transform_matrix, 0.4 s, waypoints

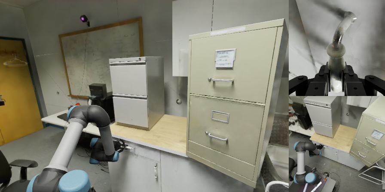R 574 203 -86, 71 -58 -40, 50 2 87, 12. Camera -253 -547 645, 82 52 -24, 53 -85 -5
matrix: 0.491 0.500 0.714 0.574 0.816 0.022 -0.577 0.203 -0.304 0.866 -0.397 -0.086; gripper: 0.012

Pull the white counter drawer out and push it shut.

matrix: 0.490 0.500 0.714 0.575 0.816 0.024 -0.577 0.203 -0.306 0.866 -0.397 -0.086; gripper: 0.029
